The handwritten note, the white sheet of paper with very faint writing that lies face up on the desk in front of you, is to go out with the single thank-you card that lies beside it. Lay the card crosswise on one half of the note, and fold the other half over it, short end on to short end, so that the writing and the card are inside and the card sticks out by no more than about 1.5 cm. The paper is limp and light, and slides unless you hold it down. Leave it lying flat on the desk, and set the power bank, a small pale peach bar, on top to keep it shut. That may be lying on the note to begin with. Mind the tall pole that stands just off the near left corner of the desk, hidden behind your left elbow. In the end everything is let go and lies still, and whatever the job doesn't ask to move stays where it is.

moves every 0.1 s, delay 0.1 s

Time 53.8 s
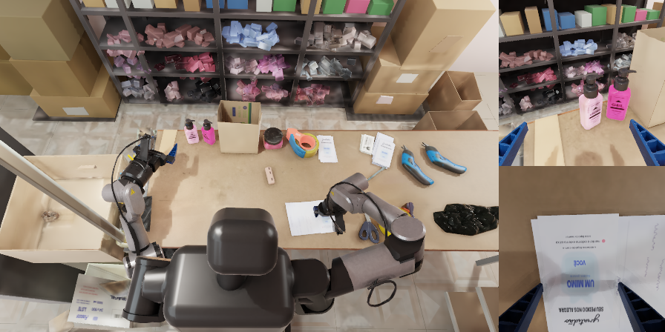C562 R587794348500600500401500490081e609690294 L420743409529524593595501470101e412765295

hold
R500491501
R499483501
R483484501501499500495
R467488500501499500495
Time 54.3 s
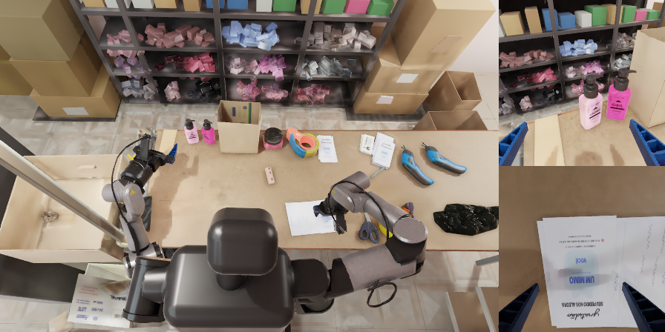C562 R587790348501600499400501490085e609690294 L420743409529524593595501470101e412765295

R454494498501498501473
R448497498501498501476
R445499497500498500465
R445499497500497500476
R451502497501497501476
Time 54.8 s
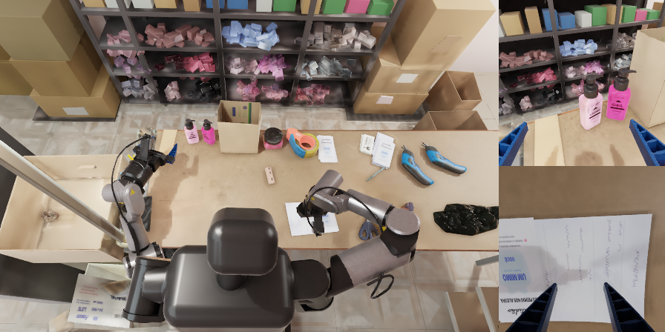C562 R564788345501600500400501491042e606690301 L420743409529524593595501470101e412765295

R458505498501498501487e488513525
R471507499500498500494e490513519
R480508498
R491505499
R496502499
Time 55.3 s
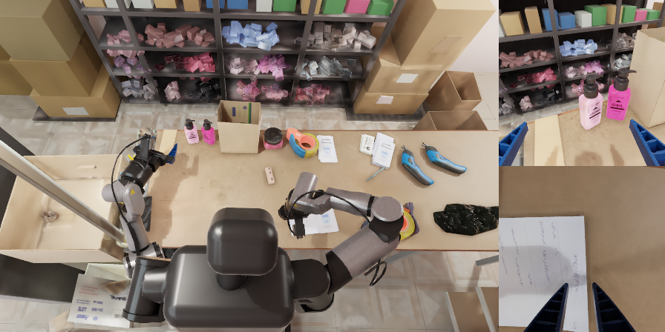C562 R549791344500600501401501489024e601695311 L420743409529524593595501470101e412765295

R499500500
hold
R500506500
R501511500
R501511499
R500507500
